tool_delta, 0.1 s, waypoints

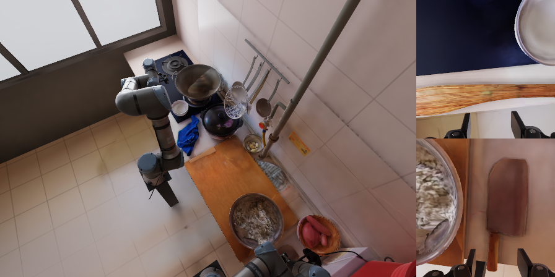R 366 1181 -54, -6 99 9, 57 11 -82, 50. L -368 1264 1033, 0 100 -1, 44 0 -90, 49. Camera 1419, 0 88 47, 100 0 0

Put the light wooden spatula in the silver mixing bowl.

R498502498500500501501 L500500500500500501501
